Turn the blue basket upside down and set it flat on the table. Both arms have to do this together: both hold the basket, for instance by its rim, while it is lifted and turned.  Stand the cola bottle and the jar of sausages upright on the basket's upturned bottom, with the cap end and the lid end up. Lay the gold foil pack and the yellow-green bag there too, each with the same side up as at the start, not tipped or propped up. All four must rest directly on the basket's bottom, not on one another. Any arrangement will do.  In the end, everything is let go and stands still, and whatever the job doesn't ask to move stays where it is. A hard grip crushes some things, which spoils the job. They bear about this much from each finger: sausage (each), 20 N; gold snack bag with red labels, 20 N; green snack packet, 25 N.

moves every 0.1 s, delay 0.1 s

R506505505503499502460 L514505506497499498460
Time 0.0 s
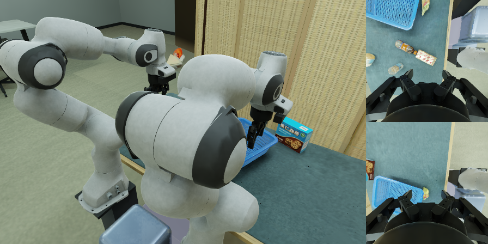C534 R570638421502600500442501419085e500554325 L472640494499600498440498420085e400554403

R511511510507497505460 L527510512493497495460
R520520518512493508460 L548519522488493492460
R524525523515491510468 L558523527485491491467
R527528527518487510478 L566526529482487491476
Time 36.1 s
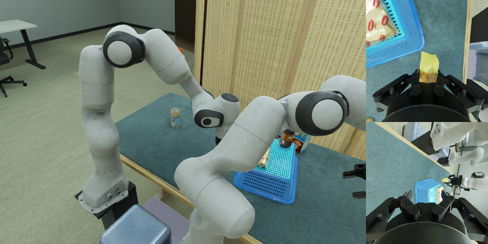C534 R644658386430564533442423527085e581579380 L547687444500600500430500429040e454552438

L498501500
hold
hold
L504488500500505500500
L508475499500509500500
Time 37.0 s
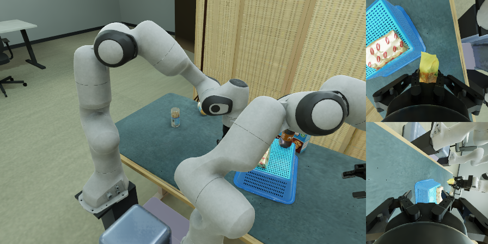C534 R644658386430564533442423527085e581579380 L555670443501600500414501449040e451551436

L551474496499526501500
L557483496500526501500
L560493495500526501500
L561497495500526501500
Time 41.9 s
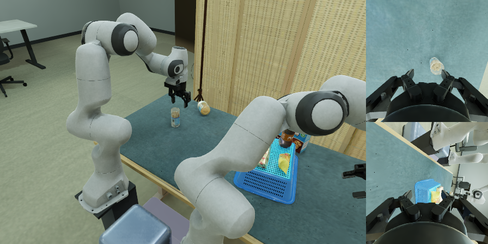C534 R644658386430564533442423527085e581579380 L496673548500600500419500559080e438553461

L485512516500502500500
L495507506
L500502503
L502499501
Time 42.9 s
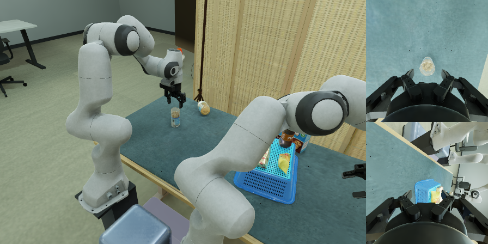C534 R644658386430564533442423527085e581579380 L491680553500600500421500561080e438556467

L501539502
L499530502
L501522501
L501511501
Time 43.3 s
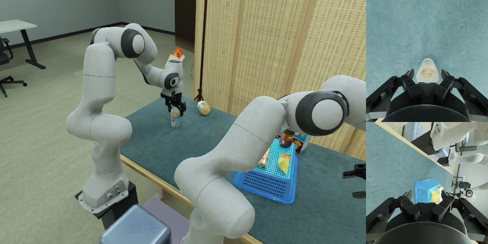C534 R644658386430564533442423527085e581579380 L492694553500600499421500561080e440561474

L500507501
L500503501
hold
hold
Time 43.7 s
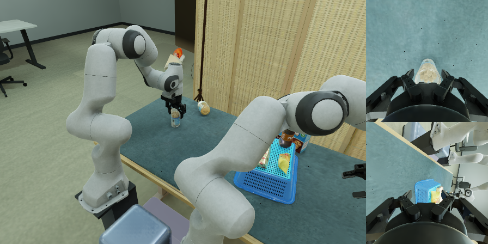C534 R644658386430564533442423527085e581579380 L492697553500600500421500561080e441562476

hold
hold
hold
L500500501500500500460
L500500501500500500460
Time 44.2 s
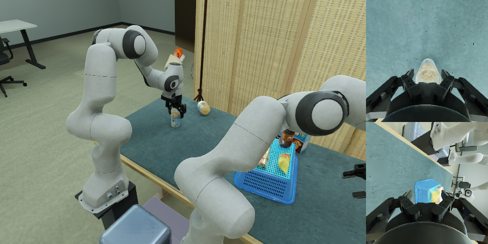C534 R644658386430564533442423527085e581579380 L492697554500600500420500561078e441562476

L500500500500500500460
L500500500500500500460
L500494499500500500460
L500488499500500500460
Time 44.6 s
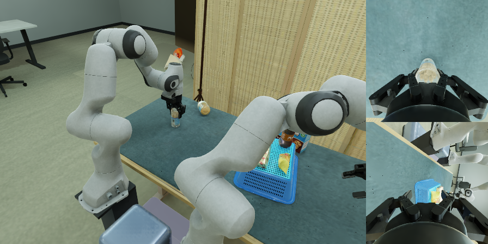C534 R644658386430564533442423527085e581579380 L492696554500600500420500561051e440562475

L501474498500499500460
L503463497500498500460
L517458488499494500490
L530460480499491500490
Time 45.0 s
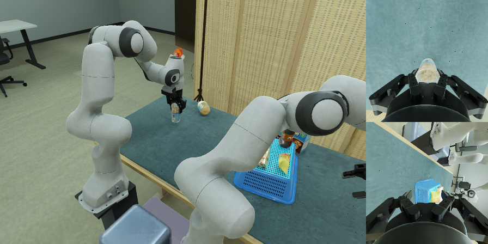C534 R644658386430564533442423527085e581579380 L494685553500600501419499558051e440559470

L547467471499489500490
L552472468500486500490
L554478466500484500490
L554481467500483500490
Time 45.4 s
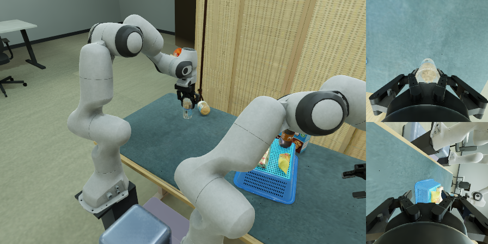C534 R644658386430564533442423527085e581579380 L513672541500600500409500542051e443555462

L555484467500482500490
L556486468500481500490
L556489468499481501490
L556489468499480501490
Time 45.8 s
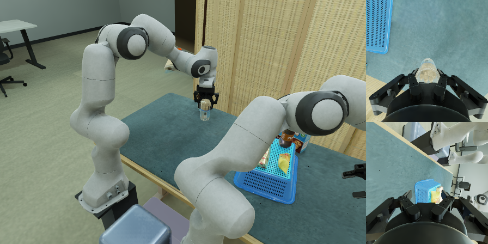C534 R644658386430564533442423527085e581579380 L537666526500600500401500515051e449556460

L557489469500480500490
L557490467501480500490
L556492467500481501490
L557492468500481501490
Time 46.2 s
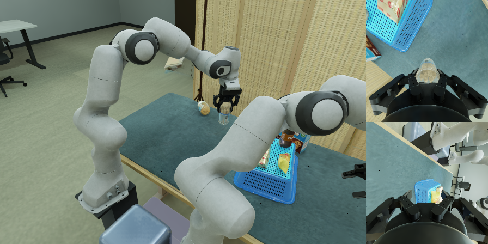C534 R644658386430564533442423527085e581579380 L562662512500600500401500485051e459561460

L558492469500482501490
L558493468500483501490
L558495468500484500490
L559497469500485500490
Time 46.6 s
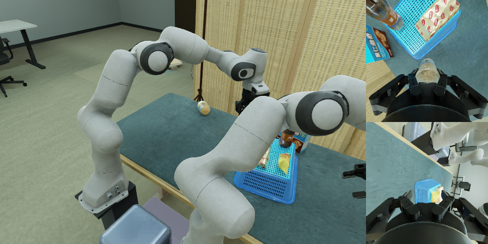C534 R644658386430564533442423527085e581579380 L586660497500600500409500459051e474572460

L551503473500488501490
L546506476500491501490
L528513487500494500490
L514518495
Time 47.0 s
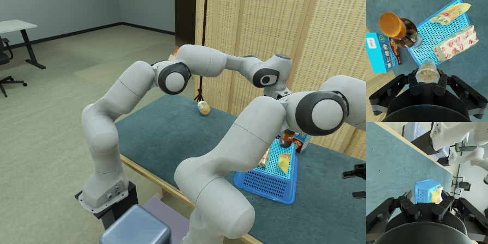C534 R644658386430564533442423527085e581579380 L606663485499600500417500444051e489588457

L502516502
L501511502
L500504500
L500502500
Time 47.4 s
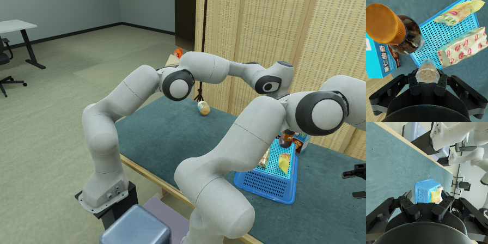C534 R644658386430564533442423527085e581579380 L608670484499600500418499443051e492593456

hold
hold
hold
hold
L500500500500500500534
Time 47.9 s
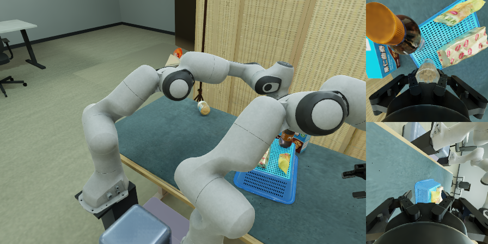C534 R644658386430564533442423527085e581579380 L608670484499600500418500443051e492593456

L500499500500500500534
L500497500500500500534
L500494500500500500527
L500484500500500500518
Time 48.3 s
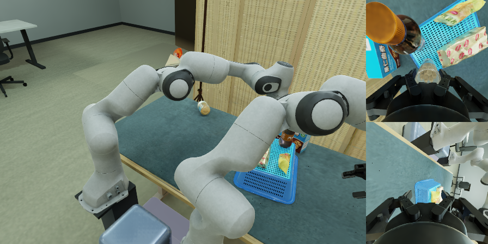C534 R644658386430564533442423527085e581579380 L609670484500600500418500443071e492593456

L499477500499500500510
L498467498
L497462496
L490465488
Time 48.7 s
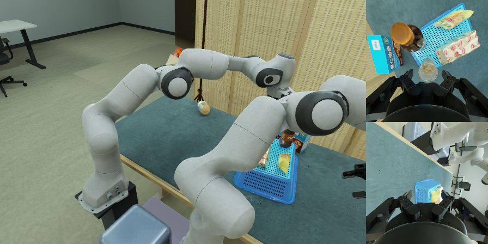C534 R644658386430564533442423527085e581579380 L608660484500600500418500443085e491590455

L483472481
L481486481
L486493486
L493499494
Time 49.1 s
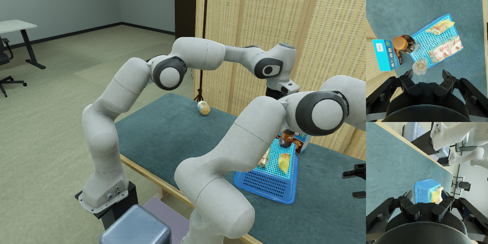C534 R644658386430564533442423527085e581579380 L603649478500600500418500443085e485581453

L498499497
hold
hold
hold
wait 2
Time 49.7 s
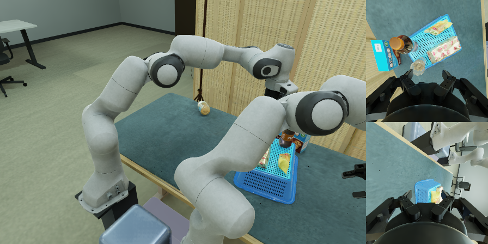C534 R644658386430564533442423527085e581579380 L602649477500600500418500443085e484578453

hold
hold
hold
hold
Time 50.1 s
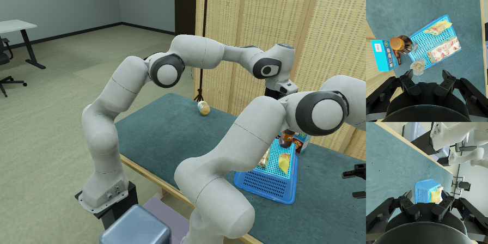C534 R644658386430564533442423527085e581579380 L602649477500600499418500443085e484578453

hold
hold
hold
hold
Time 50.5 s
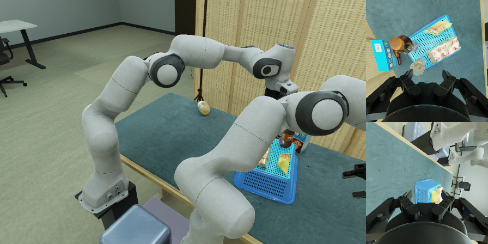C534 R644658386430564533442423527085e581579380 L602649477500600499418499443085e484578453

hold
hold
hold
hold
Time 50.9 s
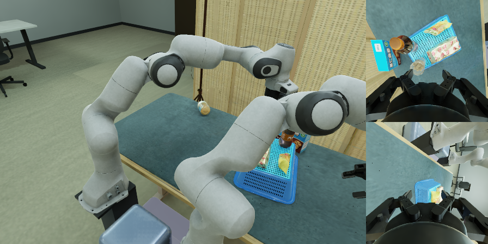C534 R644658386430564533442423527085e581579380 L602649477500600499418499443085e484578453

hold
hold
hold
hold
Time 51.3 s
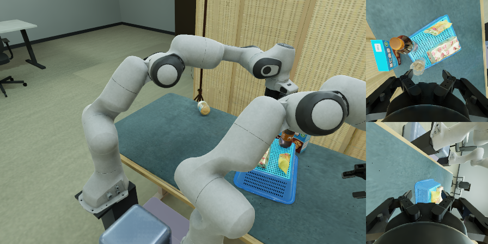C534 R644658386430564533442423527085e581579380 L602649477500600499418499443085e484578453

done
